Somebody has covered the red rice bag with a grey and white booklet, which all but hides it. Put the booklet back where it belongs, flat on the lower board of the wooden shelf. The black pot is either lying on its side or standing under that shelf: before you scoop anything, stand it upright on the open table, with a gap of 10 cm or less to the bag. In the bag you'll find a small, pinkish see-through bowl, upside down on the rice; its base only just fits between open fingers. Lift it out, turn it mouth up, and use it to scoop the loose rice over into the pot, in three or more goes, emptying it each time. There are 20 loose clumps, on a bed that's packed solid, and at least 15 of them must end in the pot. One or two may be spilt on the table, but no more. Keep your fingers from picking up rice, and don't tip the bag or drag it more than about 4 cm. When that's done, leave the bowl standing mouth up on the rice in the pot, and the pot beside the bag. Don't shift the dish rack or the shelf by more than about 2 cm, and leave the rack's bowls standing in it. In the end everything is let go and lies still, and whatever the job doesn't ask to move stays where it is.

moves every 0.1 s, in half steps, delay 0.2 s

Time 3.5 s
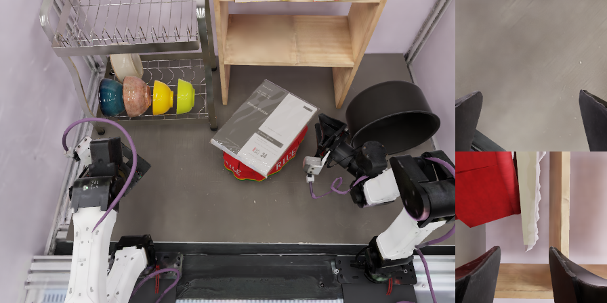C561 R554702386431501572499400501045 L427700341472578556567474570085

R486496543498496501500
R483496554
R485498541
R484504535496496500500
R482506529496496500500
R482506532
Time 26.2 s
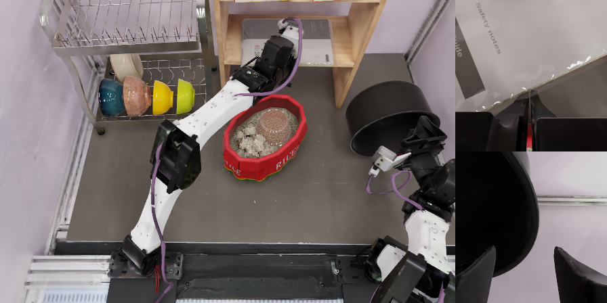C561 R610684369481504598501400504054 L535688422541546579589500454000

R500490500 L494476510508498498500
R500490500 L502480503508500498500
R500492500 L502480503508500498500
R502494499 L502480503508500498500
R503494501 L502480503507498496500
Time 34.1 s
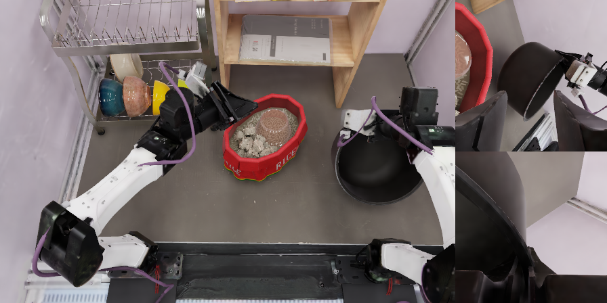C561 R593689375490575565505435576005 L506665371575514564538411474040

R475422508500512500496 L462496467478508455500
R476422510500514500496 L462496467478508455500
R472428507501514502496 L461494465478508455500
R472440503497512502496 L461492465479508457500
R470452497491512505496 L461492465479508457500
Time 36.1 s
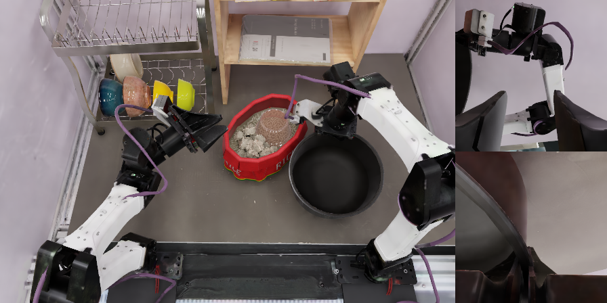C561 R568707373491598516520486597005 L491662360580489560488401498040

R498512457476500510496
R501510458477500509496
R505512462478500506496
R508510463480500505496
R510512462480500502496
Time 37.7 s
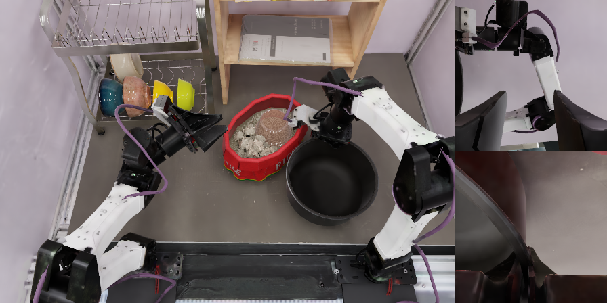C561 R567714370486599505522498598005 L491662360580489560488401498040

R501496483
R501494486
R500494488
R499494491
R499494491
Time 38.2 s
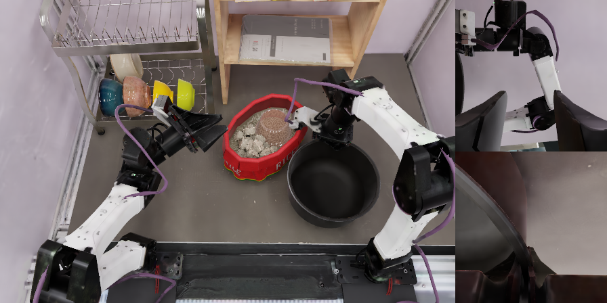C561 R567714369487599503520500598005 L491662360580489560488401498040

R499494494
R499494494
R499494494
R497494495
R498494497
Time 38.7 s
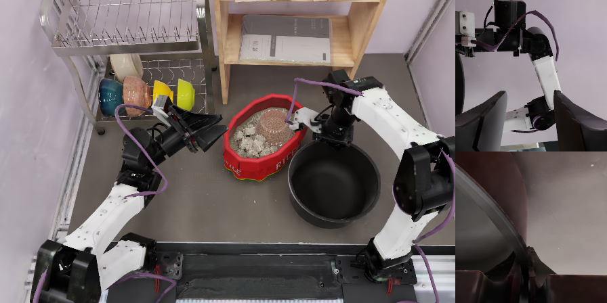C561 R568714368487599502520500598005 L491662360580489560488401498040

R498494497
R497494499
R496494500
R497494502
R497494502
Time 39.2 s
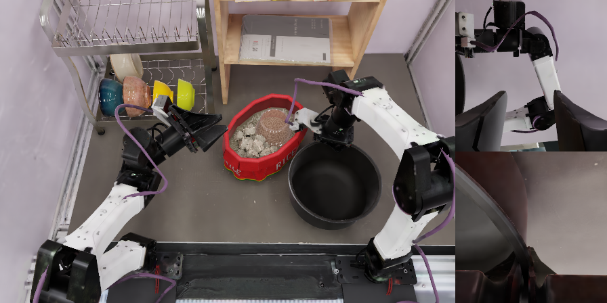C561 R568714367488599501520501598005 L491662360580489560488401498040

R497494502
R497500502
R497504502
R497508502
R497512502
R497510502
R497510502
R498508504
R496508505
R496508505
R496508505
R497506507
R499506505
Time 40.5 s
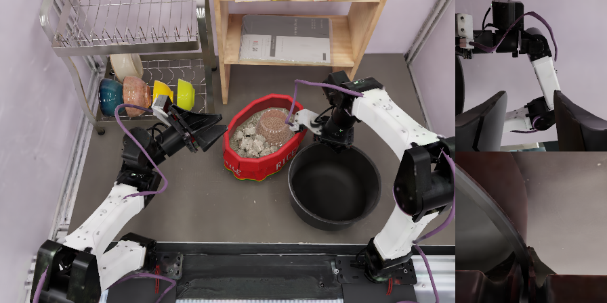C561 R568715367487599501520502598005 L491662360580489560488401498040

R500504507
R501504506
R502502508
R502502508
R503504501501500497540
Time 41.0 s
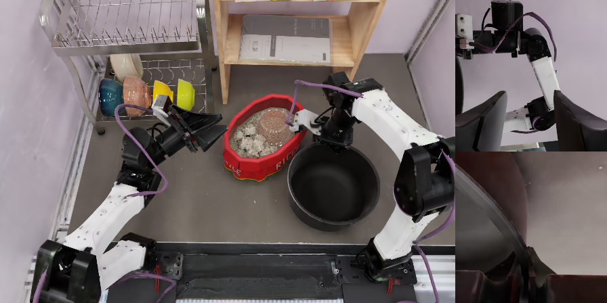C561 R567715367486599501520502598005 L491662360580489560488401498040

R504506495498500497540
R504478491496498498540
R501456495496498498540
R498432504499496498539
R494412517505496501526
R489410525509498504500
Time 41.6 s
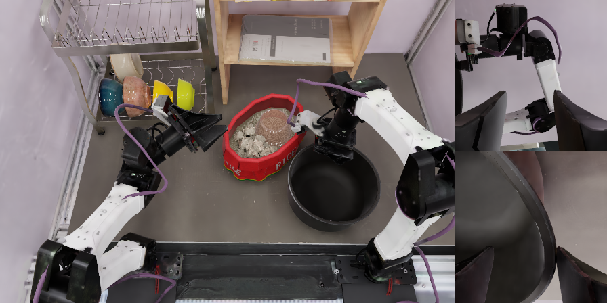C561 R568709362485599496522507597081 L491662360580489560488401497040

R486414527510498506500
R469434542514498508500
R452452556516498511500
R450480557514498508500
R437504566512498509500
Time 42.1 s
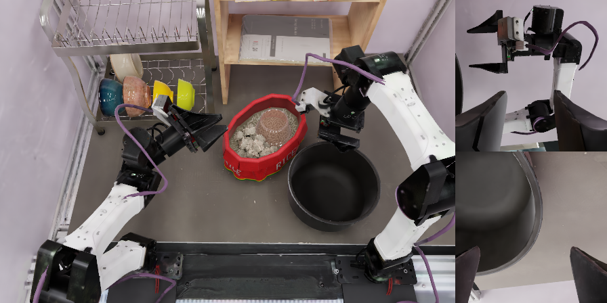C561 R565691365480598504523500597084 L491662360580489560488401497040

R426522574513498511500
R416528585517496513500
R404524597521496516500
R398520602525496518500
R401518603525496518500
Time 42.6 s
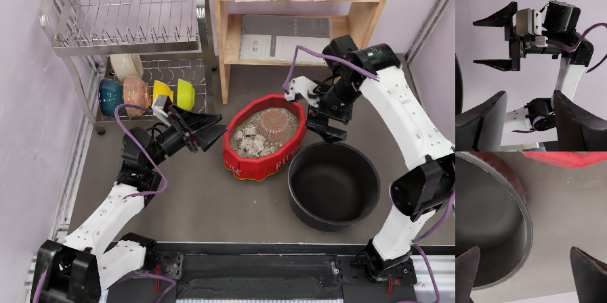C561 R553687370471595510522496597084 L491662360580489560488401497040

R400520601526496517500
R400522601526496517500
R405522596525496515500
R412528591525496515500
R424532587524498514500
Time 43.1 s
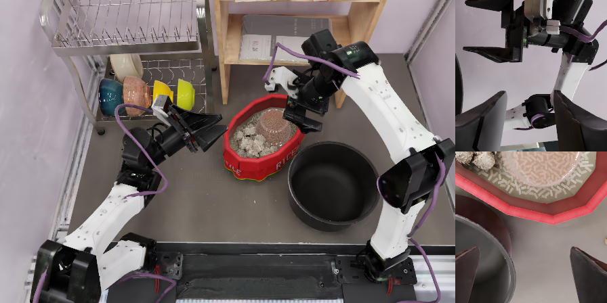C561 R539687379462591517521490597084 L491662360580489560488401497040

R431532583523498512500
R440536575520498509500
R451548562515496505500
R460554554510496501500
R465558546507496500500
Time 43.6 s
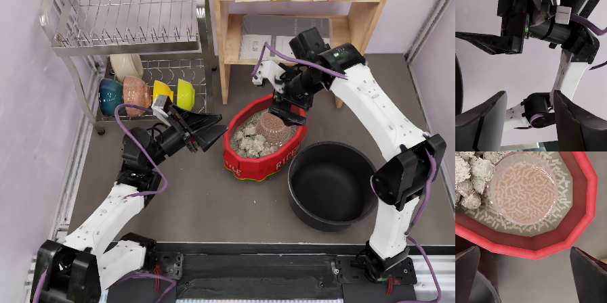C561 R531687385455586524522485596084 L491662360580489560488401497040

R467556543506496499500
R466560541506496499500
R468560540506496499500
R468560540506496499500
R472554542506498499500
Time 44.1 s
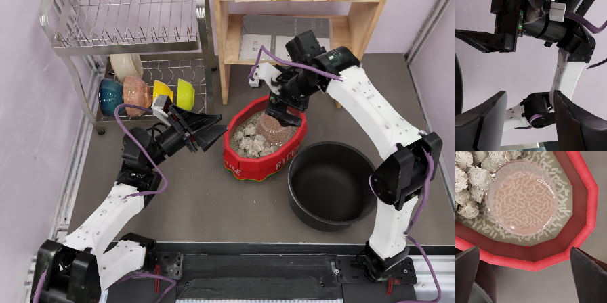C561 R529690385455586523521485597084 L491662360580489560488401497040

R474546543508498498500
R474544543508498498500
R475544540508498498500
R475544540508496498500
R478544541508498498500
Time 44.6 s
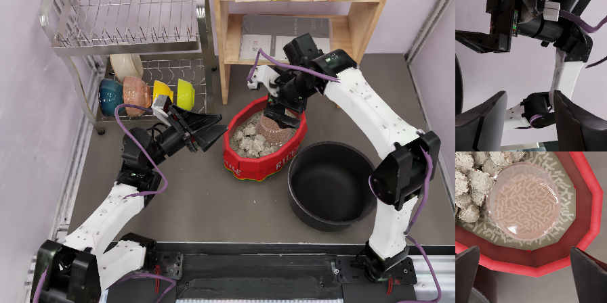C561 R528691385455586523521485597084 L491662360580489560488401497040

R481540539508498498500
R487526533508498498500
R492506526509498499500
R495492519510498501500
R497486511508498502500
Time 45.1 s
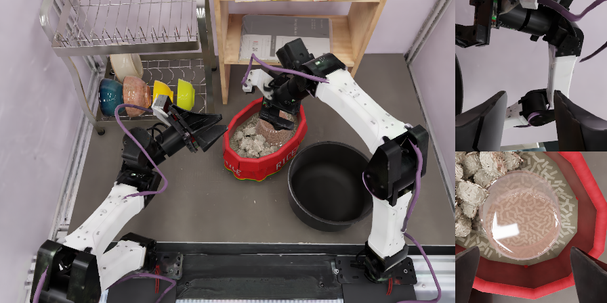C561 R526698388456587522520486597084 L491662360580489560488401497040

R499488505
R500490500
R503492498
R502492496
R502492496
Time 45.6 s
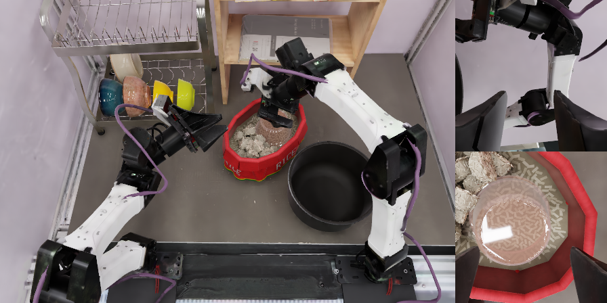C561 R525698391455586525520483597084 L491662360580489560488401497040

R502492496
R502492496
R502492496
R502492496
R502492496
R501492497
R501494497
R501494497
R501494497
R502494499
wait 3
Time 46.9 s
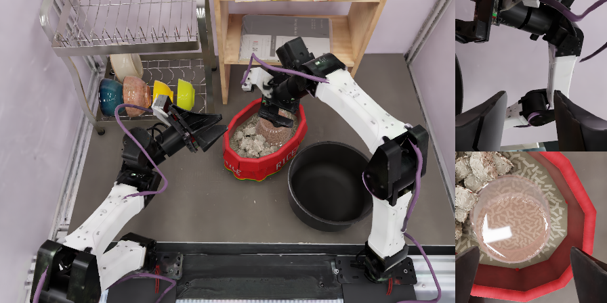C561 R525697390455586525519482596084 L491662360580489560488401497040

hold
R493506500503502501500
R486510499505502501500
R484516496507502500500
R480524491507502500500
R485532495506502499500
R489536502506504499500
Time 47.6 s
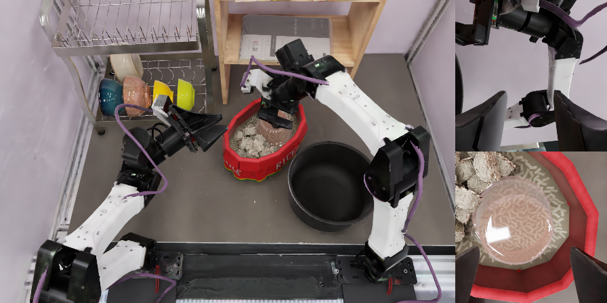C561 R524698389455585526518481596084 L491662360580489560488401497040

R494538506504504500500
R499538505
R500528504502504499500
R500520507
R501512509498502501500
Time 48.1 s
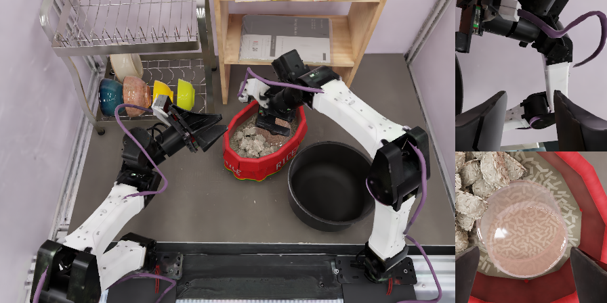C561 R524704387455586525518481596084 L491662360580489560488401497040

R502514511496502500500
R501518506487502501500
R499518503479502503500
R499524503474502504500
R504540500466502502500
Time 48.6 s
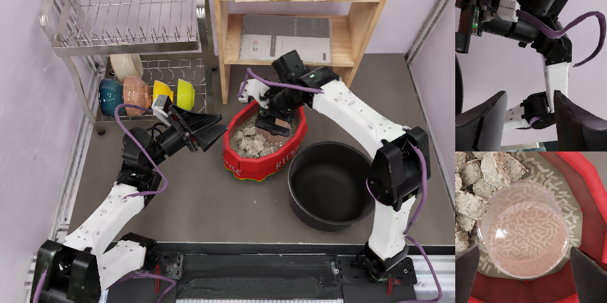C561 R523701388454585525518481597084 L491662360580489560488401497040

R505550497463502501500
R502548496463502501500
R502546499470502501500
R502546499475502501500
R502544499481502500500
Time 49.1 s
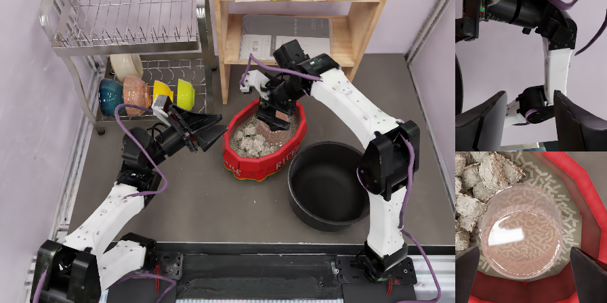C561 R523702390452586515518493598084 L491662360580489560488401497040

R500542500484502500500
R501538502486502499500
R499536503488502500500
R500534504488504500500
R501536502490504499500
